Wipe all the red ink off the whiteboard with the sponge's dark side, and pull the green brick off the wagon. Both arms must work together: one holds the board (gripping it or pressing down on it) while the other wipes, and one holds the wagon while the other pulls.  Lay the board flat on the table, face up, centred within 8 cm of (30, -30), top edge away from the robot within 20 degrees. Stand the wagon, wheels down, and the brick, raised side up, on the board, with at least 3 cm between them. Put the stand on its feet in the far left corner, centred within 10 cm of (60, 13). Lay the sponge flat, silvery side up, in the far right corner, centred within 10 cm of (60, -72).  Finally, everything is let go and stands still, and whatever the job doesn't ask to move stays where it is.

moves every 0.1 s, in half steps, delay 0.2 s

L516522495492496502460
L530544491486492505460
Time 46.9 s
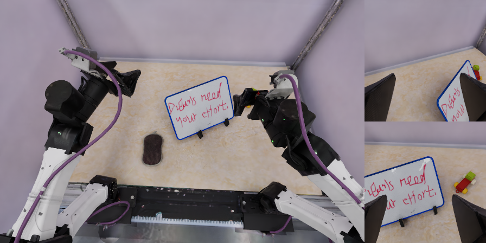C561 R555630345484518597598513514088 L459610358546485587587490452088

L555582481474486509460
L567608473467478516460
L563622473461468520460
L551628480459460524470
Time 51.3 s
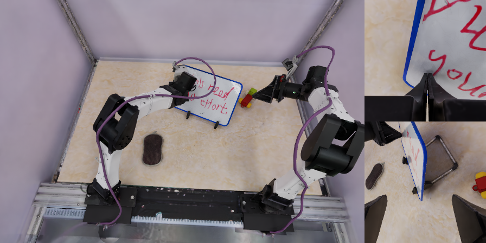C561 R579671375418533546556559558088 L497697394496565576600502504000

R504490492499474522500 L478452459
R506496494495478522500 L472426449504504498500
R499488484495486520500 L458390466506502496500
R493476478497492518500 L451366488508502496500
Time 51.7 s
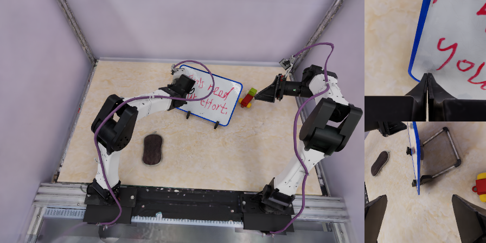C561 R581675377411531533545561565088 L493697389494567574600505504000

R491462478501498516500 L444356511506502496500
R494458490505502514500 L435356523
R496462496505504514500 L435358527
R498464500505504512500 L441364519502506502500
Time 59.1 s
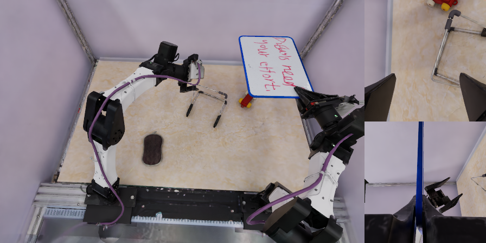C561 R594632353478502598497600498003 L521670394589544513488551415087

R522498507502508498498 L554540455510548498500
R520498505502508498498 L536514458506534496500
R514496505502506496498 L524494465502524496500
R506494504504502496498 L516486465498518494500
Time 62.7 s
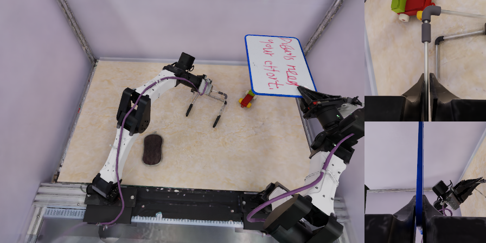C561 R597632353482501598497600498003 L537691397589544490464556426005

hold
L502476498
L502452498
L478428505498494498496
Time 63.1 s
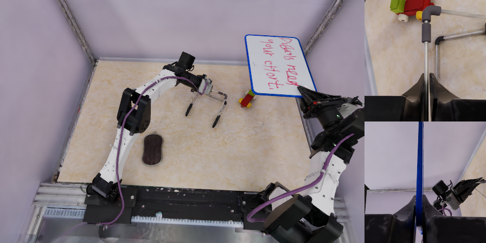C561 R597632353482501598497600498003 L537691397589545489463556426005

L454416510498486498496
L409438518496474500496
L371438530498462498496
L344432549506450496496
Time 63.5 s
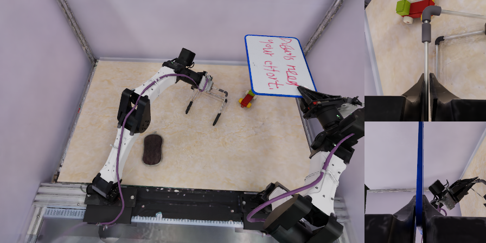C561 R597632353482501598497600498003 L536687398589545490463555425005

L341430567514446493496
L347438573518444495496
L355448569516446495496
L355456565514446497496
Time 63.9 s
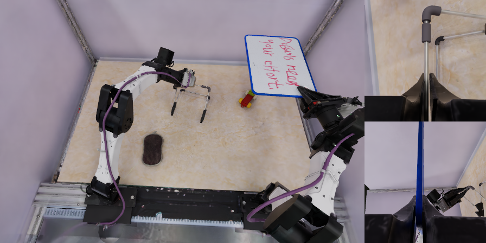C561 R597632353482501598497600498003 L512684401589546505479550416005

L353456563514446497496
L349454563514444497496
L345452561514444499496
L345452559514444499496
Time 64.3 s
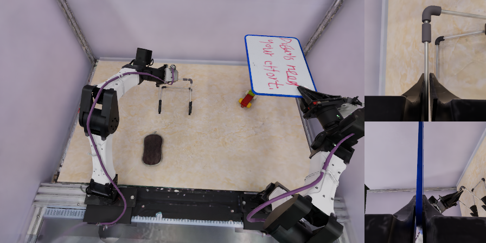C561 R597632353482501598497600498003 L487684409584547529501551414005

L342454557514444499496
L342456555514444499496
L340458553512444501496
L340456553512444501496
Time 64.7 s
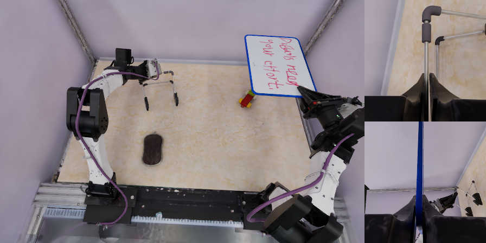C561 R597632353482501598497600498003 L464683417574547549522552417005

L340456551514444501496
L338454551514444501496
L336456554514442501496
L336458556512442501496
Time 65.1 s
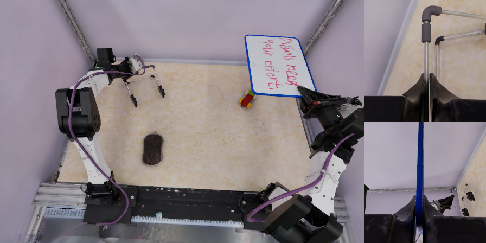C561 R597632353482501598497600498003 L441683423560548565540552425005

L335458562514442503496
L333466564512442503496
L331478560510442502496
L348502551508446502496
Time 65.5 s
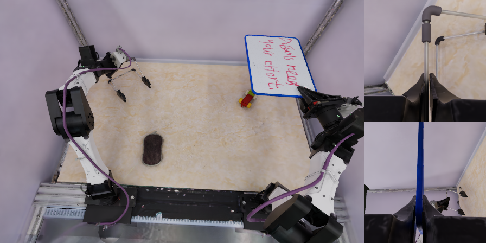C561 R597632353482501598497600498003 L419680429542547578556554437005

L366520544508452502496
L411534530508466502496
L447538524510476504496
L469520519514484503496
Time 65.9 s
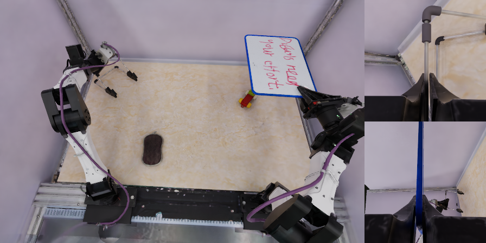C561 R597632353482501598497600498003 L400687433526549583567553448005

L477510517516486503496
L479502513514488503496
L480500511510488502496
L482498507508488502496
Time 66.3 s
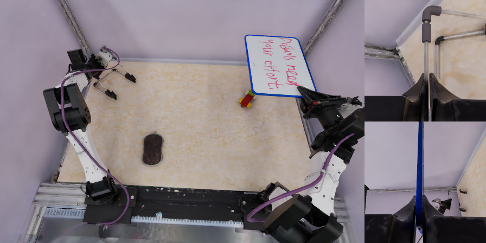C561 R597632353482501598497600498003 L399691435524548585568554450005

L482498507508488502496
L482498505506490502496
L482498505506490502496
L484496505506490502496
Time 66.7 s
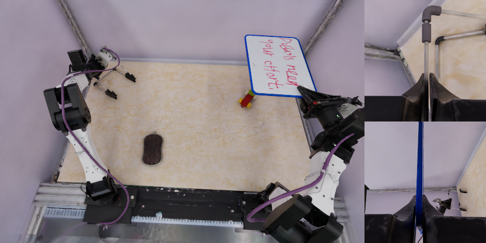C561 R597632353482501598497600498003 L398691435523546586568555452005

L486496505506492502496
L490496502504494500496
L494494502
L496494502
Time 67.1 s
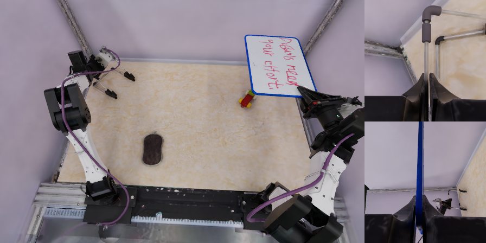C561 R597632353482501598497600498003 L397691436519545587570556456005

L498494502
L500494502
L500494502
L500496502
L500496500
L500494502
L500496502
L500494502
L500496502
L500496502502502500535
L502496502502502500535
L502496502502502500530
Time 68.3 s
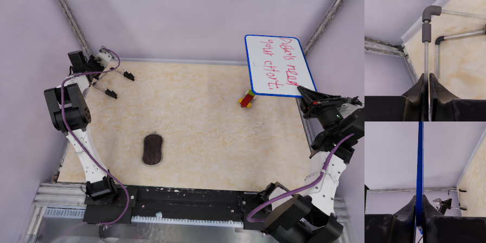C561 R597632353482501598497600498003 L396691436519545588570556456009

hold
L504502498
L504502498
hold
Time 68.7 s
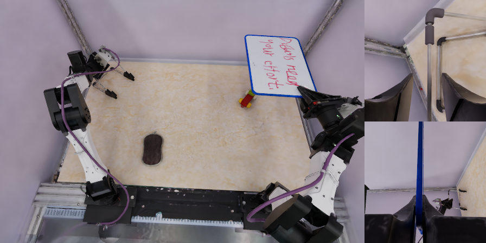C561 R597632353482501598497600498003 L396690436519544588570557457039

L511484485498500500540
L521464475498500500540
L522434455498500500538
L521402439498500500511
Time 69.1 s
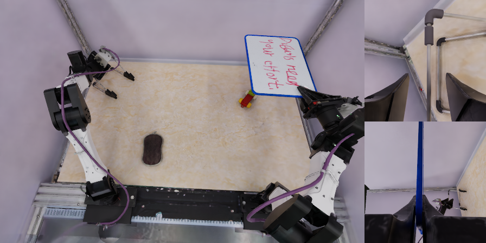C561 R597632353482501598497600498003 L396690436519544588570557457077

L500376418498498500507
L484370403496496496500
L514430377485490487500
L546494360473484477500
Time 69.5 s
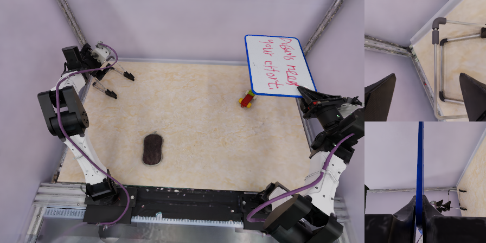C561 R597632353482501598497600498003 L398676430519542589570558458087

L589550354465482470500
L610566361462478468500
L614562367464476468500
L608552367469472469500
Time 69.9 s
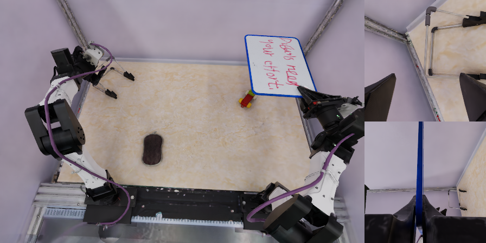C561 R597632353482501598497600498003 L402670411517546587577548459087

L598546367471468469500
L596548365469466469500
L594552366467466469500
L594558364467466469500
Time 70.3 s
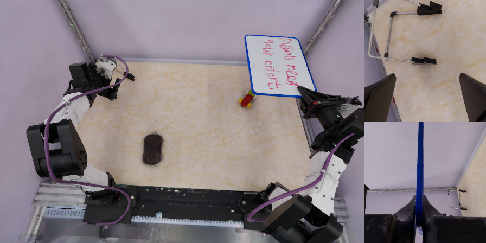C561 R597632353482501598497600498003 L422677390518555582588529462087

L590564360465464472500
L590566358465464472500
L586564360465464472500
L582566360463462472500
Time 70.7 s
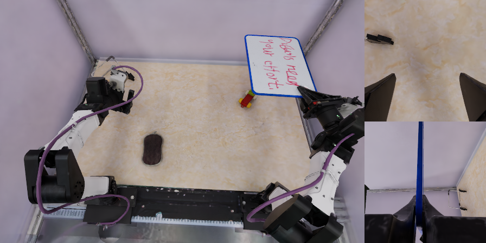C561 R597632353482501598497600498003 L439682371519562576594510468087

L578570360463462474500
L574574362463462476500
L560584371467462481500
L547590382469464485500
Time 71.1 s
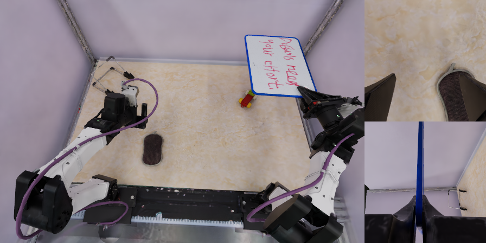C561 R597632353482501598497600498003 L455687355522567571597493476087

L524586409476466491500
L509574432482470497500
L492548462490474500500
L485528481496480504500
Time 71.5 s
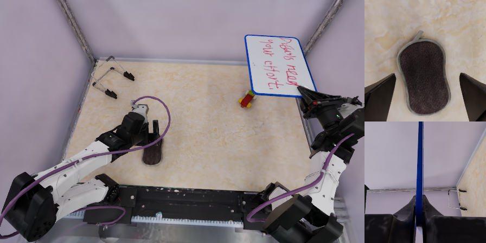C561 R597632353482501598497600498003 L467699337524575562597480487087

L482516493500486506500
L482516495500490508500
L482516493500494508500
L484516493500494508500
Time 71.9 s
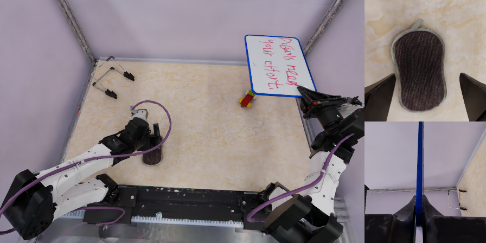C561 R597632353482501598497600498003 L467700335521575562597477494087

L484514493500496508500
L490508496502498506500
L494502498
hold
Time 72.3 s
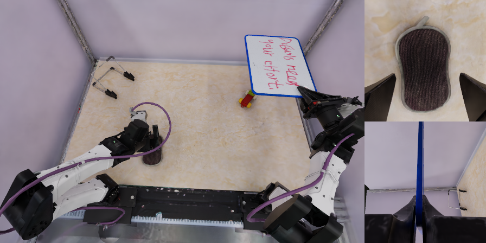C561 R597632353482501598497600498003 L465702335518576563598480496087

hold
hold
hold
L504516490
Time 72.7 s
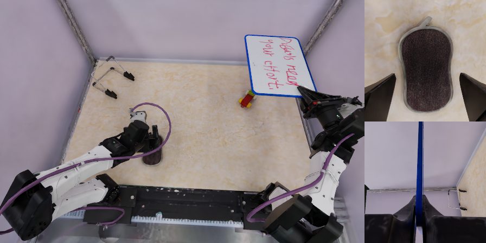C561 R597632353482501598497600498003 L465702335517575564598481496087

L505532482498500502500
L507546478
L509548482500496502500
L506538494
L506530504504494498500
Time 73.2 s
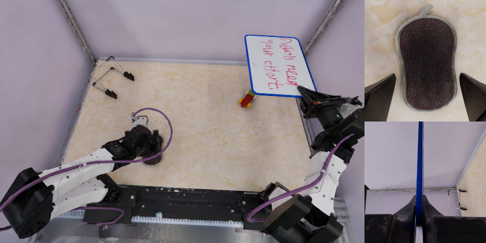C561 R597632353482501598497600498003 L465708330516577562598484495087

L511512512506496496500
L517504511506496496500
L516504505502498502500
L514506501500498508500
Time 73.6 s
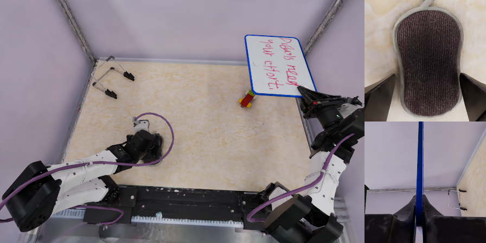C561 R597632353482501598497600498003 L466712330516576563599483496087

L514510501499498516500
L516512501497498522500
L514514499497498526500
L512514497497496528500
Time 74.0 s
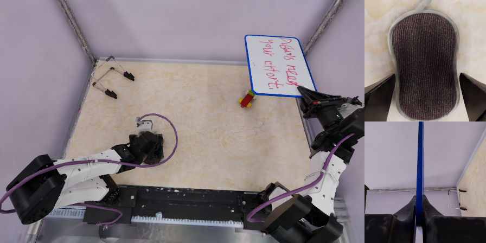C561 R597632353482501598497600498003 L468712331510575565599491495087

L508512496497496524500
L506510496497496520500
L500506496494496508500
L488504495494496502500
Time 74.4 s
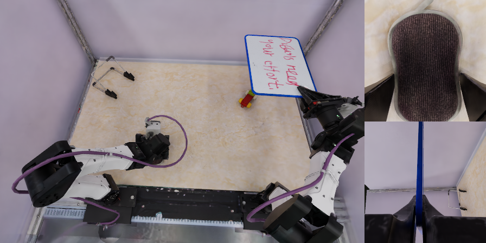C561 R597632353482501598497600498003 L472714331503575566600501494087

L484504493494496502482
L486506493494498502482
L488506493494498502486
L488506493492498502489
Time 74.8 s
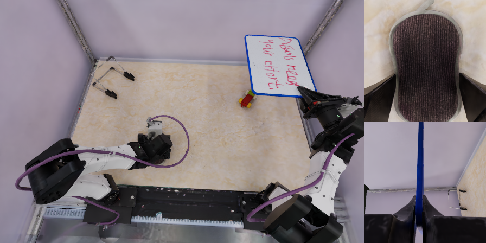C561 R597632353482501598497600498003 L472713331503575566600501495081

L490506494494498502489
L490504494494498502489
L490484494494498502490
L490464492
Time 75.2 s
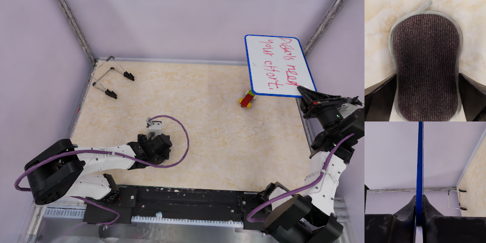C561 R597632353482501598497600498003 L471714331502575566600501495081

L483438485
L485416481
L485420481
L485436479
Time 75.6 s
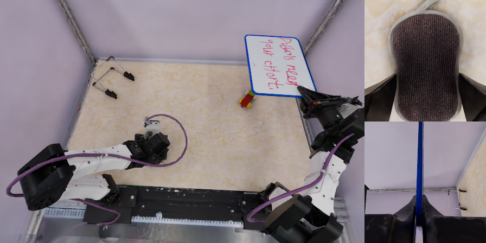C561 R597632353482501598497600498003 L469707329502577564600501496081

L487466483498500506490
L495484488498502508490
L502488496
L508484504
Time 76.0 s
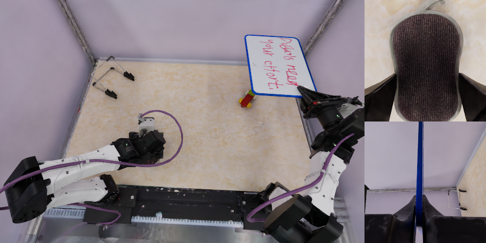C561 R597632353482501598497600498003 L466701326501578563600502497081

L512482507506502500490
L514482509506502498490
L515482511506500498490
L508490510
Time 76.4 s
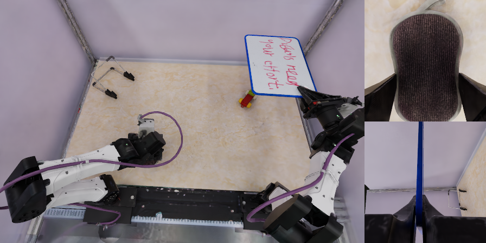C561 R597632353482501598497600498003 L465701325500578562600503496081

L502496506
hold
hold
hold
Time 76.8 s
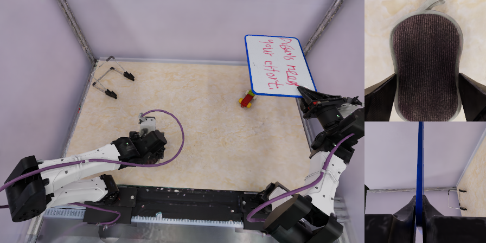C561 R597632353482501598497600498003 L467699326501577564600502496081

hold
R484510503500490498498 L501484518500500490490
R468522505498482498498 L500464534499502482490
R440540509496466496498 L501432564496502464490
R419558514496454494498 L508400588496506450490
R398570513494442494498 L516384597497512440490
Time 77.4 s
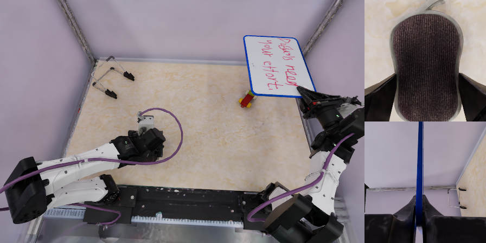C561 R596633354480502598498600498003 L465697329500578563600500499081

R394578511494438494498 L526382595497520438490
R396578507494438492498 L532386589497526438490
R396576503498440492498 L536388588495528438490
R394576501498440490498 L536394580497528436490
